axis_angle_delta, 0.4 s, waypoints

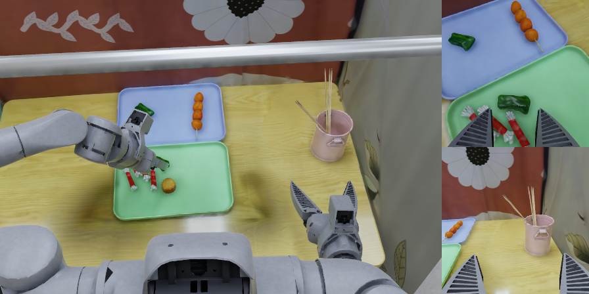R 356 -265 158, 93 -2 -37, -3 -100 -1, 119. L 505 133 58, 43 -20 -88, -43 -90 0, 64. Camera -236 -16 1149, 58 -2 -81, -4 -100 0

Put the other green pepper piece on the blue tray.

right gripper: 11.9
left position: 2.3 -0.9 -1.6; rotation: 0.20 -0.51 -0.84 0.4; gripper: 6.4
